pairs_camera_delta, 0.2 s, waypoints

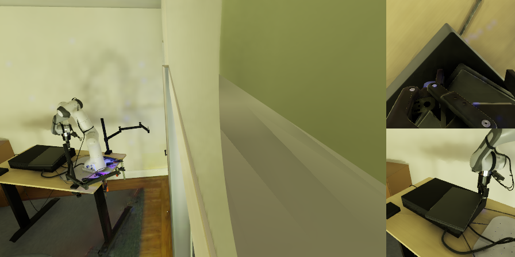R -1362 231 2287, 0 95 31, 56 26 -79, 75. Camera 1154, 0 -91 -41

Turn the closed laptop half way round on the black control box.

position x=+6 y=+15 z=-34 rotation rx=-2.0 ry=-1.0 rz=-0.3 grip=+1
